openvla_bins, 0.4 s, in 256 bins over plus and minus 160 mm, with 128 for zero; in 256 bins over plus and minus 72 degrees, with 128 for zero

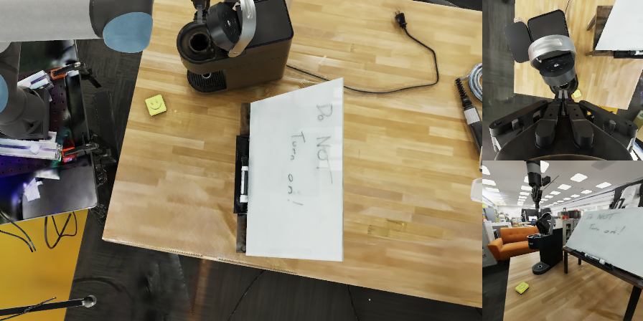R -81 -332 1084, 0 13 99, -4 99 -13, 1. Camera 1479, 0 -16 -99

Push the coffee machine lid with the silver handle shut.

192 114 143 126 128 112 1
